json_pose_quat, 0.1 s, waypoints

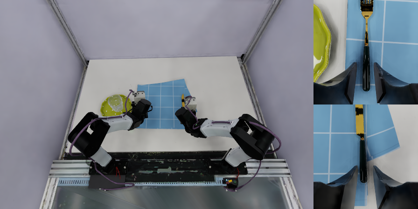R 287 -122 38, 82 -4 -57, -3 -100 3, 28. L 323 147 34, 77 4 -64, 4 -100 -1, 29. Camera -162 26 955, 50 3 -87, 0 -100 -3
{"right": {"position": [0.287, -0.122, 0.038], "rotation": [0.019, 0.887, -0.004, 0.462], "gripper": 0.028}, "left": {"position": [0.323, 0.147, 0.034], "rotation": [0.012, -0.904, -0.018, -0.426], "gripper": 0.029}}

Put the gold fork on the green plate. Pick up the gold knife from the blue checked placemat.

{"right": {"position": [0.287, -0.120, 0.021], "rotation": [0.004, 0.891, 0.007, 0.454]}, "left": {"position": [0.318, 0.148, 0.019], "rotation": [0.003, -0.908, -0.003, -0.419], "gripper": 0.030}}
